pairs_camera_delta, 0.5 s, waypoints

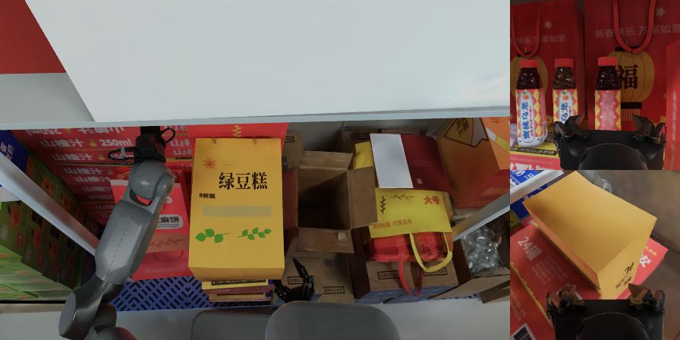R 78 266 1238, -47 -88 4, 68 -40 -61, 89. L -285 -223 1149, -17 -89 43, 99 -14 10, 89. Camera 1077, 2 -43 -90

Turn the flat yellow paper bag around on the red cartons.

R: position x=+0 y=+0 z=+0 | L: position x=-63 y=+93 z=+56 rotation rx=+3.4 ry=-17.3 rz=-3.1 grip=+1
